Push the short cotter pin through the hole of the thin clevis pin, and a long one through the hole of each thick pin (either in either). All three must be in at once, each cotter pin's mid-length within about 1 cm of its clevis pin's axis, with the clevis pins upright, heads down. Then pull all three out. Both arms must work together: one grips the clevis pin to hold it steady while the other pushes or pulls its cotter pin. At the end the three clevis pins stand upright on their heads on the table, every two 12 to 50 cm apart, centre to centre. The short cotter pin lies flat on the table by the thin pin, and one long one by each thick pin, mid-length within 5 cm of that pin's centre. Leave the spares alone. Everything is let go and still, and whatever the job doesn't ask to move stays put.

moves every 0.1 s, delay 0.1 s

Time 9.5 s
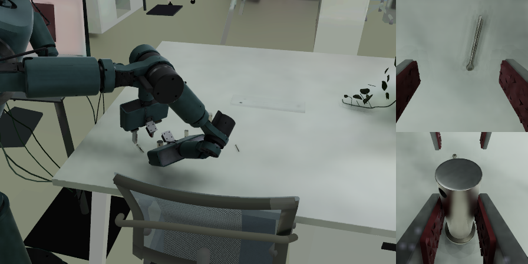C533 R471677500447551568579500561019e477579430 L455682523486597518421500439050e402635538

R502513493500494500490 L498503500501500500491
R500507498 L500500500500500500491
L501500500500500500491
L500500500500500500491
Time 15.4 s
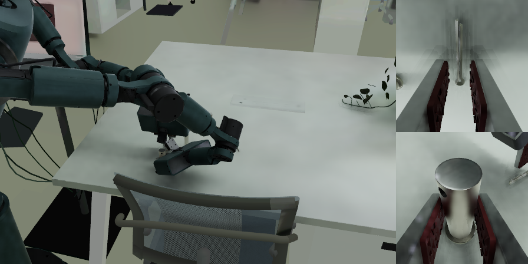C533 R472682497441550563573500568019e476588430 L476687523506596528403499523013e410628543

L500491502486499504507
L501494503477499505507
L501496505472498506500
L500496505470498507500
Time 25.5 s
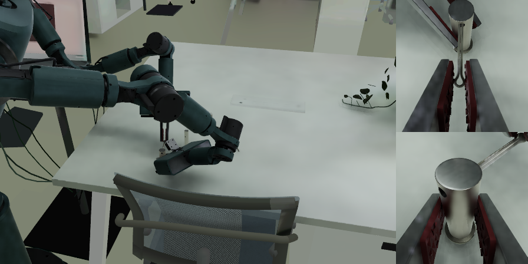C533 R472682497441550563573500568019e476588430 L474673508499580441400502504007e404635547

L498500489
L499500488
L499500488
L500500489
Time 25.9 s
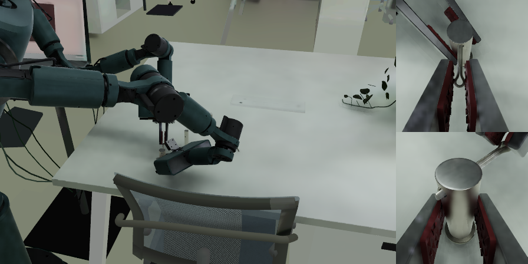C533 R472682497441550563573500568019e476588430 L473673503499580441400502504007e404635545

L500500494
hold
hold
hold
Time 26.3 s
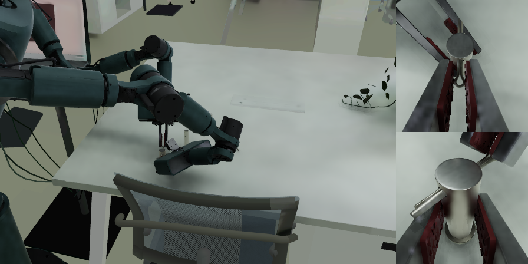C533 R472682497441550563573500568019e476588430 L473673501499580441400502504007e403635543

R501500500500500500524 L500500500500500500514
R500500500500500500524 L500500500500500500508
R500500500500500500516
hold
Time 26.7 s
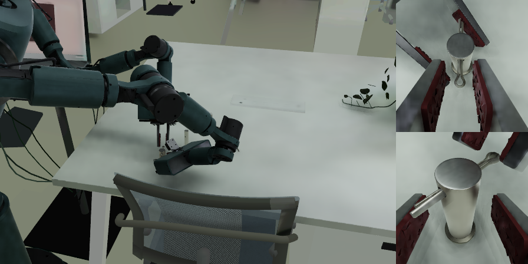C533 R472682497441550563573500568042e476588430 L473673501499580441400502504016e403635543

hold
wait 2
R503497496 L500495507
R506494493 L501491515501501500500
R517489488500502500500 L503494536507504500505
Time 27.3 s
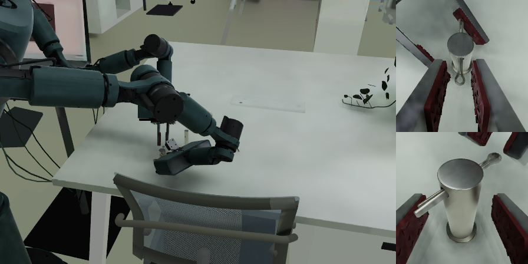C533 R473681497441550563573501568042e477587429 L473672503499580441400502504015e404635545

R527484484499505499500 L505498554512507499505
R539483489497514498489 L507501564515509498500
R547484497496521497489 L507502566516509498500
R549488502496524497495 L507501567516509498500
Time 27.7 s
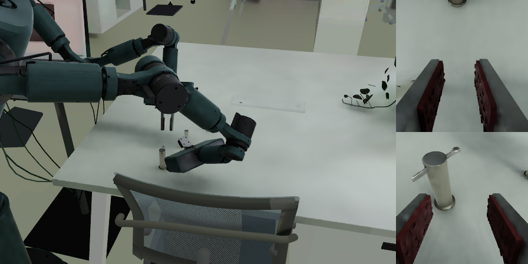C533 R486675492451553569582501557035e479580425 L475672525495590456401502516019e410632556

R548491505496525497500 L507502568516509497500
R546495510495525498500 L507502565515508497500
R544497514495524498500 L506502562515507497500
R540499520495524499500 L504501545511505497500
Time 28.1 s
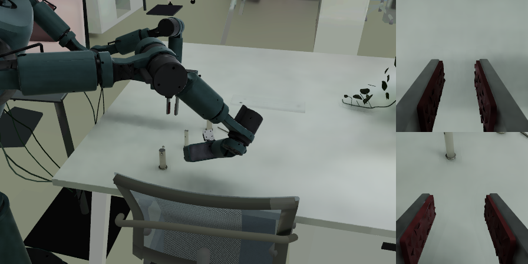C533 R506672495481560578597500523033e480571423 L478673552494597478404501529019e414628569

R537500525495525500500 L503501529507504498500
R533502531495524500500 L501500513503502499500
R531503535495524500500 L500499504
R528505539495523500500
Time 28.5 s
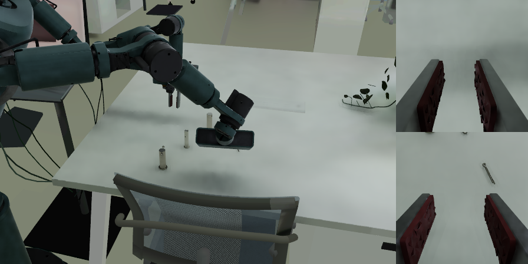C533 R522673506510566574599501486033e475569430 L479673563496599487406500533019e414628574

R525508540495522500500
R517515533497513500500
R510521525498504499500 Le500500494
R505520512 Le500500494
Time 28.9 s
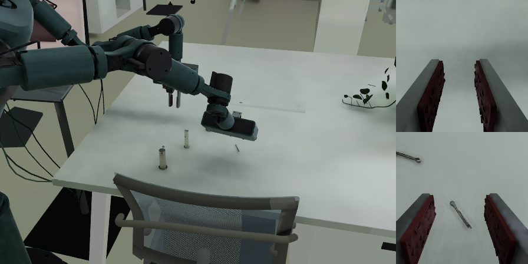C533 R532677521528570566592501460033e467577441 L479673563496599487406500533019e414628574

R500515504
R500508500
hold
hold
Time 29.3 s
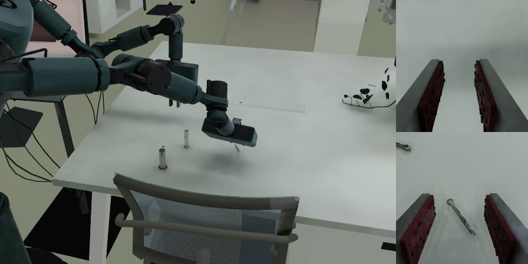C533 R532683522528571565592500460033e466586442 L479672563496599487406501533019e414628573

hold
hold
hold
R501506501501501500491
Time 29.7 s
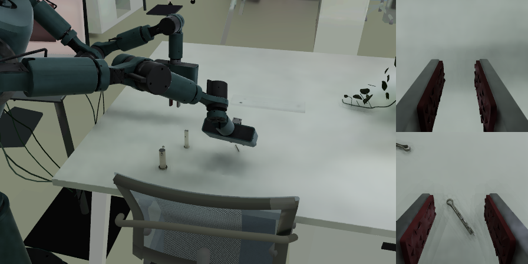C533 R532683522528570565592500460033e466586442 L479672563496599487406501533019e414628573

R501512502501501500491
R500515501
R500515501
R500509500500500500475
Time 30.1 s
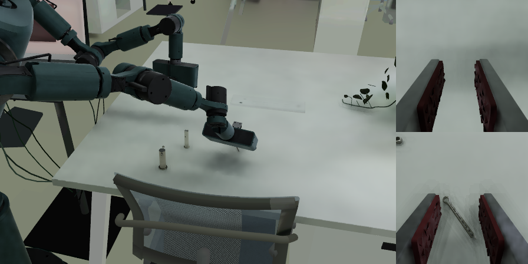C533 R533687523529570566591500459025e466591442 L479672563496599487406501533019e414628573

R500503500500500500475
R500500500500500500490
hold
hold
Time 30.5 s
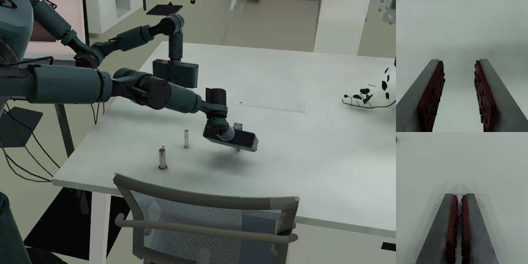C533 R534687524529569566591500459002e466593442 L479672563496599487406501533019e414628573

hold
R500496500
R500490500
R500488500
R500487501
R500492501
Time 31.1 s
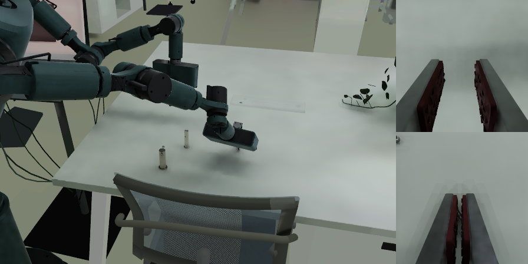C533 R533685522529570565591500459002e466590442 L479672563496599487406501533019e414628573

R500497500
R500500500
hold
hold
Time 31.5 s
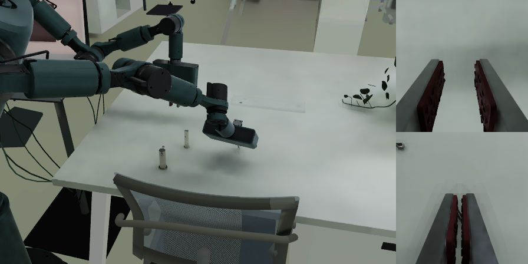C533 R533684523529570565591500459002e466586442 L479672563496599487406501533019e414628573

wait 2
R494493500
R489485499
R478468498500499500499
R467457497
R457455499501499501499
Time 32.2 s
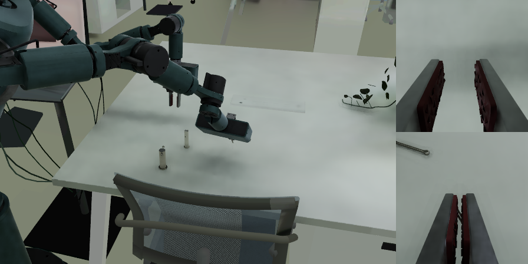C533 R526675522528570565592500461002e464573443 L479672563496599487406501533019e414628573

R450461499
R444474506501499500499
R440485513
R441501522501499501499
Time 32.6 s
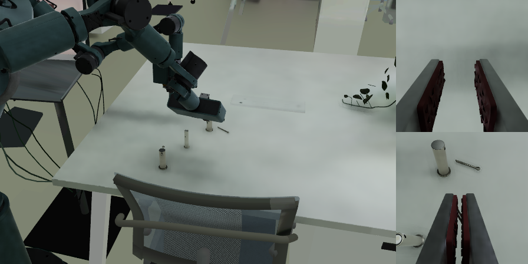C533 R504661523527569567593500463002e457552445 L479672563496599487406501533019e414628573

R446511531501498500499
R454528533
R461539533500498500499
R468546529
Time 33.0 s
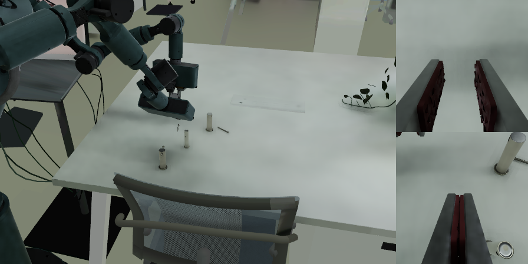C533 R483669536526569568594500465000e446556454 L479672563496599487406501533019e414628573

R472549526
R482538516
R489525508500499501500
R497512503500499501514
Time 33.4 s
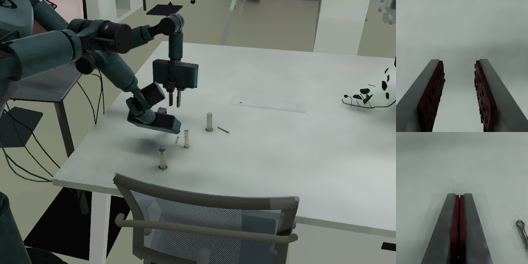C533 R473686545524569568594500466000e442573460 L479672563496599487406501533019e414628573

R499504500500500500514
R500500500500500500507
hold
hold
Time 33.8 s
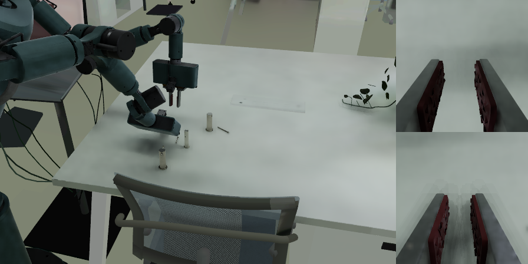C533 R472688545523569569594501467014e443575459 L479672563496599487406501533019e414628573

hold
R500492500
R501484500
R501480500
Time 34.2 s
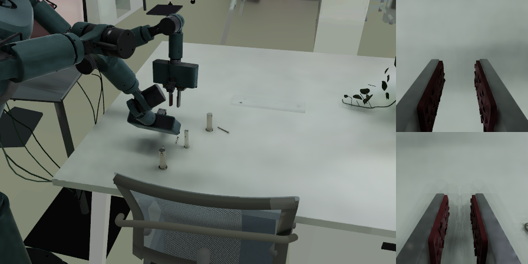C533 R473686545523569568594501467014e443573459 L479672563496599487406501533019e414628573

R500480500
R500488500
R501497500
hold
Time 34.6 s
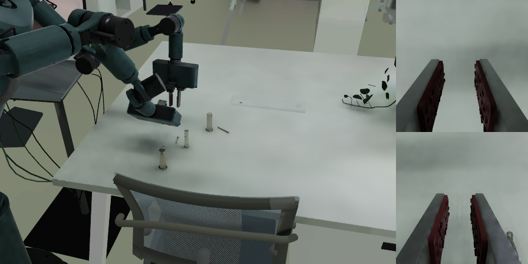C533 R473679546524569569594500467014e443567458 L479672563496599487406501533019e414628573

hold
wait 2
R498494495 L497504491494500502500
R496489490 L493508482489500504500
R496482477503501498528 L487513467480500507500
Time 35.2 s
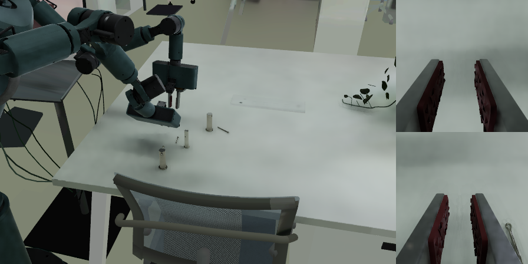C533 R472678543524569568594501467014e442565458 L478674561494598482406500533019e414628573

R495477464506502497528 L483518454472500510500
R507484456510507495515 L488521468480500507500
R518493452513512494500 L495521486491500503500
R532502462507518497500 L498512495
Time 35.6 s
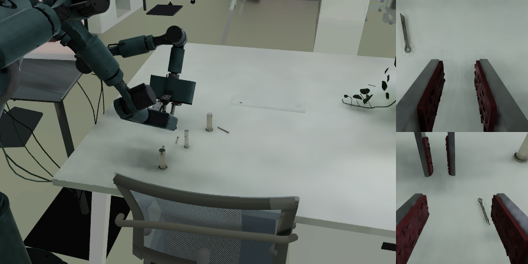C533 R474671528533559574592500460042e432558460 L473682547484587454406500534019e413629571

R543507475500522501500e517505496 L499503499
R531510488499516501500e517505495
R516512495499508501500
R504508498500503501500
